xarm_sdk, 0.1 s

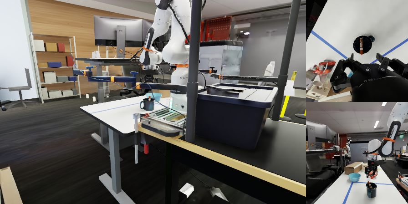R 406 -147 176, 6 -8 -100, 75 66 0, 88. Camera -572 866 430, 66 -71 -25, -73 -68 0
arm.set_servo_cartesian([406.1, -147.2, 176.1, -179.7, 5.5, 131.0])
arm.set_gripper_position(850)

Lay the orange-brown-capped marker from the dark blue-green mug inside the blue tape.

arm.set_servo_cartesian([415.0, -154.8, 162.8, -179.8, 7.0, 127.9])
